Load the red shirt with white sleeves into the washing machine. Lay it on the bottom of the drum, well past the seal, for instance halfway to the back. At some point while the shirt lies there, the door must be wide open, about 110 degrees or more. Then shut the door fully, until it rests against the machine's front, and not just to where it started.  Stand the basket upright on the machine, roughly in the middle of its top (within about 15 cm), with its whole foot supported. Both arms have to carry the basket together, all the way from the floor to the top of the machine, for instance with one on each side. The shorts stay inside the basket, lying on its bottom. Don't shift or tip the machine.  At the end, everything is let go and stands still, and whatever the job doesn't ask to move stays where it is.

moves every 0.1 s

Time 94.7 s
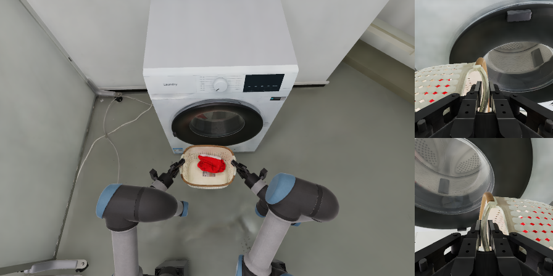C566 R538770334436517575511598487010 L470770336557517580510401514010

R504484500 L504485499
R505484500 L504485499500499500490
R504484501500499500490 L503485499
R503489501 L502490500
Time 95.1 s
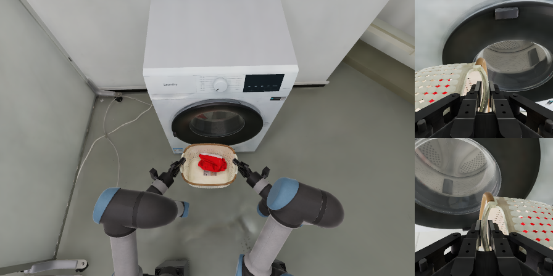C566 R540764334435517574511598487010 L472764335557517581510401514010

R503489501 L502490500
R503487500 L503489500
R504483500 L503484499500499500490
R504483501500499500490 L503484499
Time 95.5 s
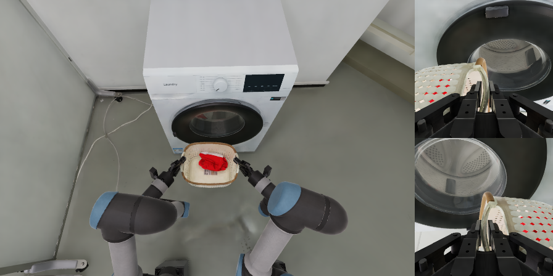C566 R541760334435517574511598487010 L473760335556517581510401514010

R504484501 L503484499
R504483501 L503484500
R504483501 L503484499500499500490
R504483501501499499490 L503484499
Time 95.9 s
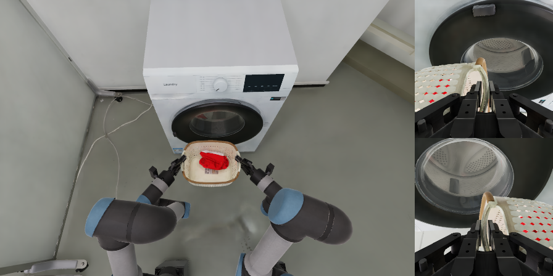C566 R542754335434517573511598487010 L474754335556517581510401514010

R503490500 L502490499
R502490500 L502490500
R502488500 L502489500
R503483501 L502484500
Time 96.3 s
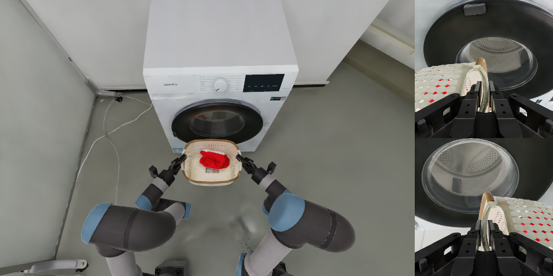C566 R543749335434517573512598487010 L475749335555517582510401513010

R503483500 L503484499500499500490
R503483501 L503485499
R503483501 L503485499
R503483501 L502485500
